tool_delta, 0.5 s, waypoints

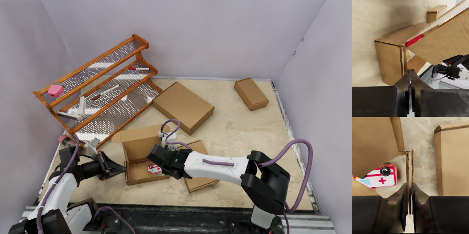R -26 810 305, -15 82 55, 98 4 20, 8. L -214 784 282, 73 47 50, 49 -87 11, 0. Camera 856, 0 83 56, 100 0 0

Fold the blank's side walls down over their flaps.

R500500500500500500492 L501497505500502501500
